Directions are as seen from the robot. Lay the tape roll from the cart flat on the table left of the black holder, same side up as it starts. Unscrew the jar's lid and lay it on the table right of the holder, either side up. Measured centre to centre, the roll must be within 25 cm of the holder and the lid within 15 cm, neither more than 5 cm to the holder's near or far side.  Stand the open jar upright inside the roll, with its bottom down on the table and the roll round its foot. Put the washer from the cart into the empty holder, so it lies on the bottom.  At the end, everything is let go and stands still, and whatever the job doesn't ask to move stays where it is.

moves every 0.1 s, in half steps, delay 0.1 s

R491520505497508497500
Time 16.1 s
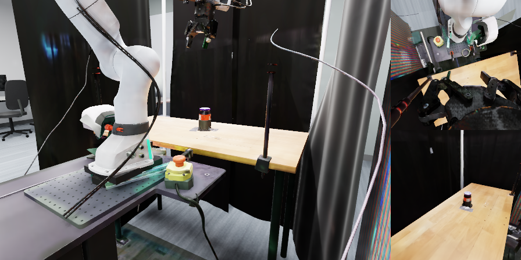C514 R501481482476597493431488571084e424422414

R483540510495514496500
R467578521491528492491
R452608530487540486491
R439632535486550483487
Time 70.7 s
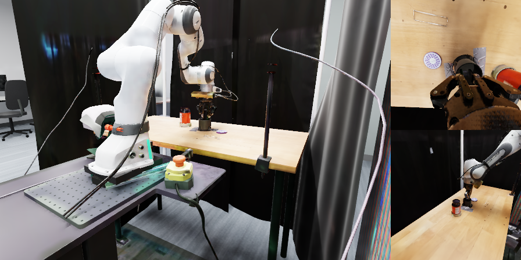C514 R517576594498600498409499542018e480450500

R508538506
R508534506
R510530507
R509524508502500494490
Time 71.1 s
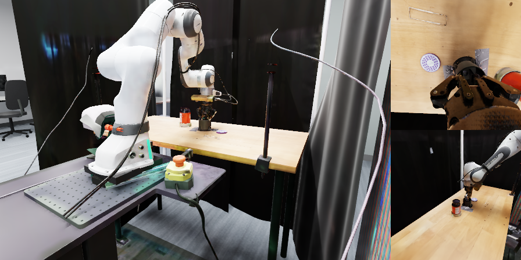C514 R517581593498600497409499542018e480452502

R508520506
R509520504
R510518502
R513518501
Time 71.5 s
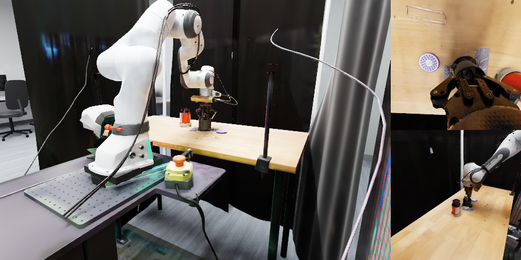C514 R516582594498600497409499542018e480453502

R513516501
R513516501
R513516501
R511516500
R510516498
R509514495
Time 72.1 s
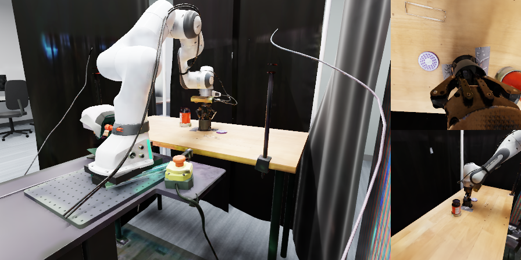C514 R517582595499600499409500542018e480453503

R509514493
R508512492500502500514
R508512492500502500509
R508510491500500500509
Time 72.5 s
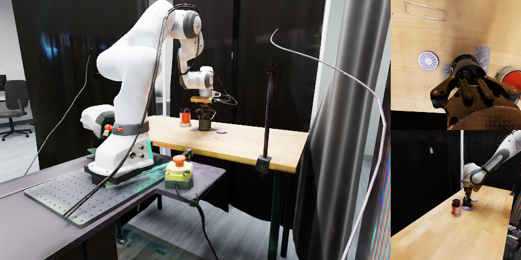C514 R517582595500600499409500542021e480453503

R512510488
R516488487
R514468488
R514428488
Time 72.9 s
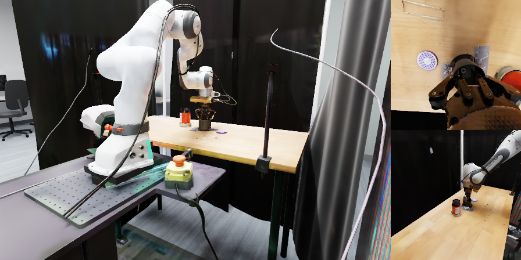C514 R516582596500600499409500542026e480453503

R514388488
R507360490
R497344488
R496358485
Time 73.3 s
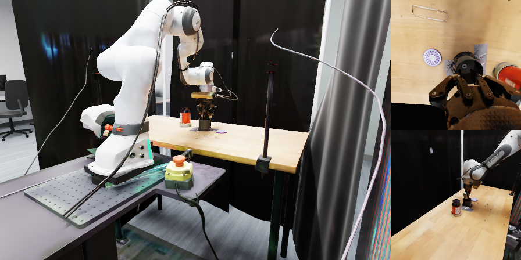C514 R519573596501600500410501543027e479449501

R490384483
R481424483498498506500
R476454485497496507500
R473472486496496509500
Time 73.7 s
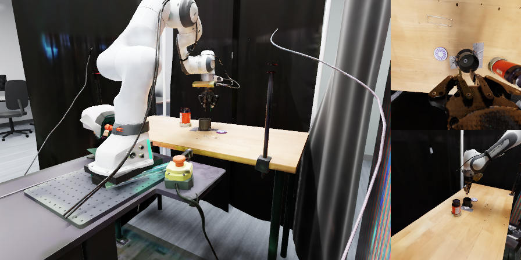C514 R521560596504600500410503544027e477443497

R471476486496496509500
R472474488497496507500
R473474491499496508500
R475474492499496508500
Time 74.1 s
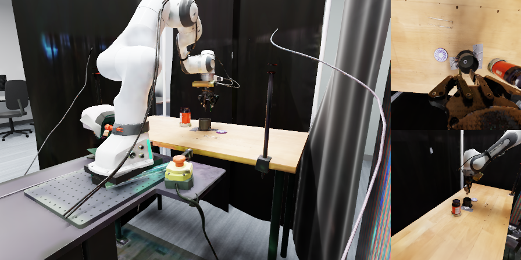C514 R521559595503600498410503543027e476443496

R481478494499498506500
R490484493
R493494495
R498502495
